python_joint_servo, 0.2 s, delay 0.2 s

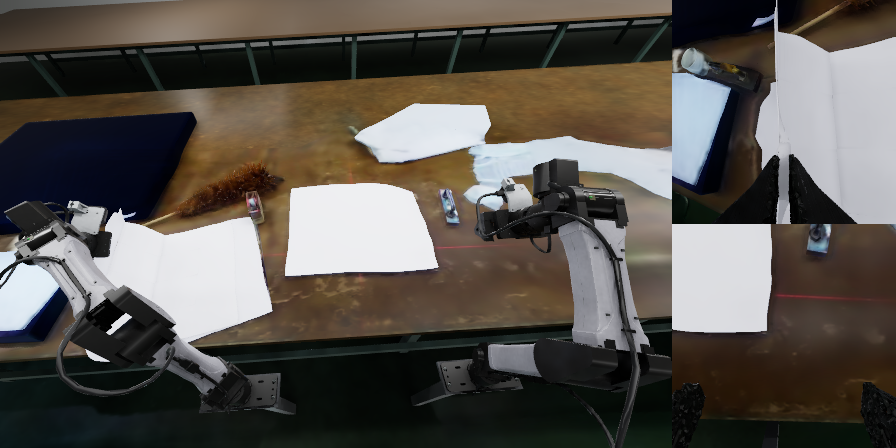R joints -12 77 98 -83 -7 -11, 280 -368 316, 47 2 -88, 1 -100 -2, 94. L joints 49 106 111 -51 8 45, 341 695 289, 55 42 -72, 15 -90 -41, 8. Camera -97 47 857, 62 -1 -78, -6 -100 -3
right.servo_j([-0.216, 1.348, 1.709, -1.452, -0.114, -0.195])
right.gripper.move(0.094)
left.servo_j([0.857, 1.850, 1.930, -0.889, 0.138, 0.782])
left.gripper.move(0.008)

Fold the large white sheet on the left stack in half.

left.servo_j([0.574, 1.580, 1.583, -0.745, -0.145, 0.575])
left.gripper.move(0.000)
